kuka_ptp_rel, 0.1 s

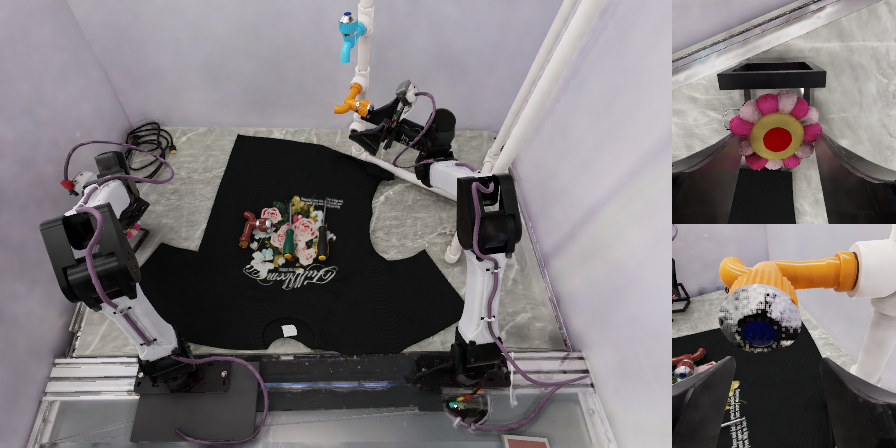R joints 8 125 85 53 -58 14, 534 -88 234, 41 91 12, 91 -40 -6, 73. L joints 21 103 67 -29 -25 -42, 349 494 69, 22 53 -82, 93 -36 1, 60. Camera -190 9 945, 53 -4 -85, -2 -100 3

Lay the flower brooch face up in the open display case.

R: GRIP(73.9)
L: PTP_REL {A1 0.16, A2 0.51, A3 -0.40, A4 0.86, A5 0.21, A6 0.09}
L: GRIP(19.8)
